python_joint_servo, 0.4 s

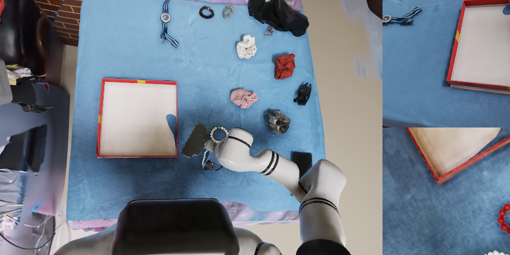R joints 30 102 -131 -105 -139 -96 181, 219 -167 15, 0 -1 -100, 87 -49 1, 53. L joints -21 -76 77 74 100 89 -96, 389 327 172, 31 -41 -86, -95 -19 -25, 63. Camera 149 5 861, 21 -12 -97, -2 -99 12
right.servo_j([0.520, 1.774, -2.281, -1.829, -2.420, -1.668, 3.161])
right.gripper.move(0.053)
left.servo_j([-0.361, -1.325, 1.347, 1.289, 1.752, 1.559, -1.679])
left.gripper.move(0.063)

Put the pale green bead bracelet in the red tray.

right.servo_j([0.611, 1.751, -2.171, -1.926, -2.306, -1.823, 3.223])
right.gripper.move(0.064)
left.gripper.move(0.064)
